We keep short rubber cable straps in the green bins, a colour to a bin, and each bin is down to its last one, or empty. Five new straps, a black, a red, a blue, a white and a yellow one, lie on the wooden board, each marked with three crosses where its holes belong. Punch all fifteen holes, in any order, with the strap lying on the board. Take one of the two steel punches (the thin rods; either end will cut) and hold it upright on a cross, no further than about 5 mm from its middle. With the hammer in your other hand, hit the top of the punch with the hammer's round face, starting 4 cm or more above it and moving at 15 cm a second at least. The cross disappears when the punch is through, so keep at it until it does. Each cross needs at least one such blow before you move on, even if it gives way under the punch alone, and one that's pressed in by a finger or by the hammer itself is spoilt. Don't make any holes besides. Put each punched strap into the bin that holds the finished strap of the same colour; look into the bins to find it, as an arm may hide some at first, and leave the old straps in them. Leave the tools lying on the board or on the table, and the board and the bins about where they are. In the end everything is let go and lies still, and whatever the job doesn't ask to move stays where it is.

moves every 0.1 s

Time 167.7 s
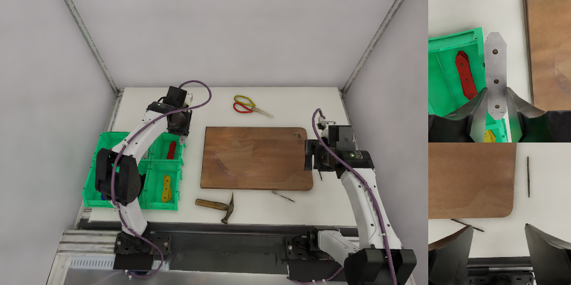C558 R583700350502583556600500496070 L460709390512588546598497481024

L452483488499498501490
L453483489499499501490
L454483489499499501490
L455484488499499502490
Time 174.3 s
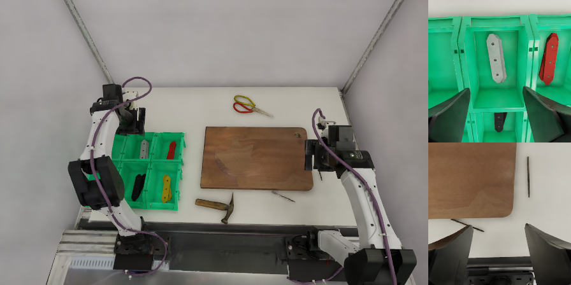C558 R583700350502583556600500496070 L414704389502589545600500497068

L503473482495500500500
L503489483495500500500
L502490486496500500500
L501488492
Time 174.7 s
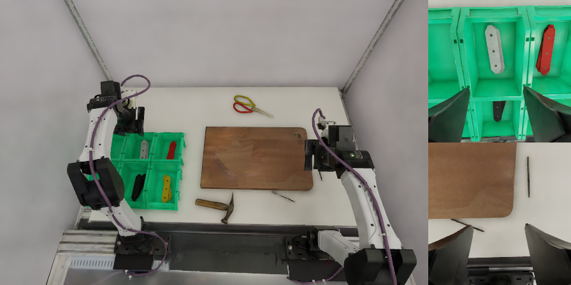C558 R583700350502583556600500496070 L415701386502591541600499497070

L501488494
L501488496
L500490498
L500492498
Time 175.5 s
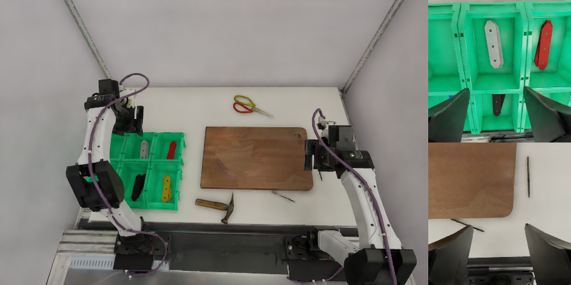C558 R583700350502583556600500496070 L415697384502591541600499497070

L499501502
L499501502
hold
hold
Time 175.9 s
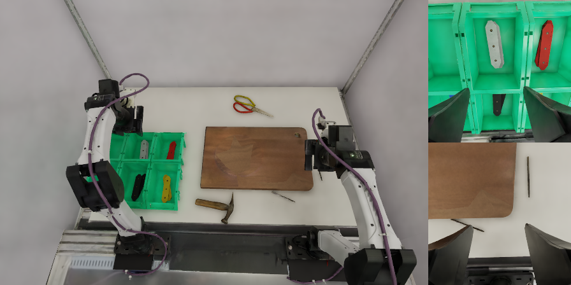C558 R583700350502583556600500496070 L415697384502591541600499497070

hold
hold
hold
hold
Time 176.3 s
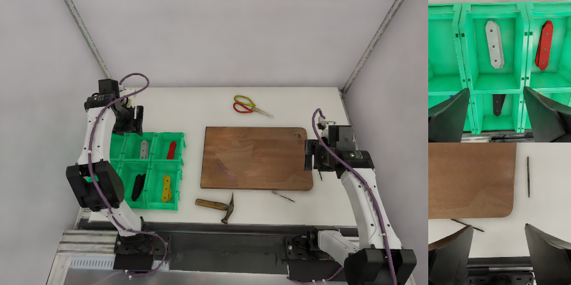C558 R583700350502583556600500496070 L415697384502591541600499497070

hold
hold
hold
hold
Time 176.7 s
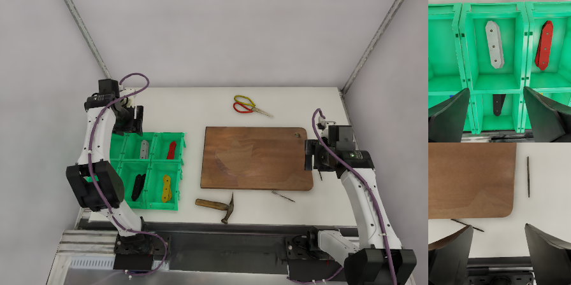C558 R583700350502583556600500496070 L415697384502591541600499497070

done
